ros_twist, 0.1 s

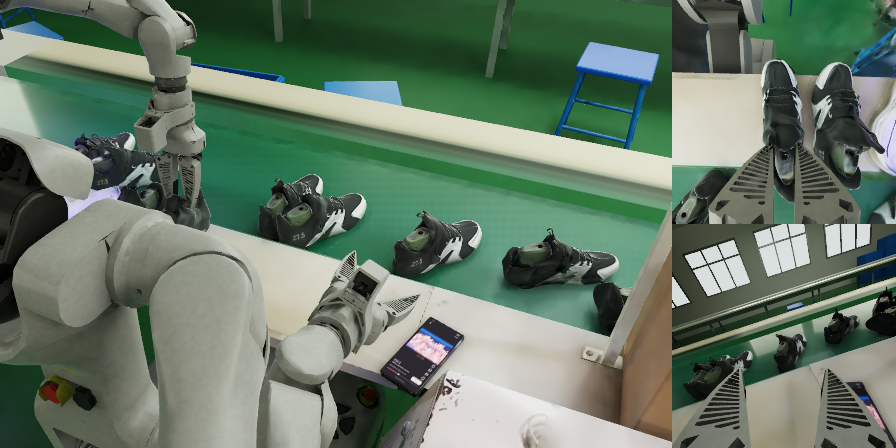R 362 -269 130, 93 -3 -37, -14 -95 -28, 119. L 432 189 110, -16 -1 -99, -2 100 0, 30. Camera -315 -463 833, 71 30 -64, 38 -92 0

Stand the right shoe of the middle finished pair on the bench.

right_twist: {linear: {x: 0.000, y: 0.000, z: 0.000}, angular: {x: 0.00, y: 0.00, z: 0.00}}
right_gripper: {position: 0.119}
left_twist: {linear: {x: 0.003, y: -0.006, z: -0.040}, angular: {x: 0.00, y: 0.00, z: 0.00}}
left_gripper: {position: 0.012}
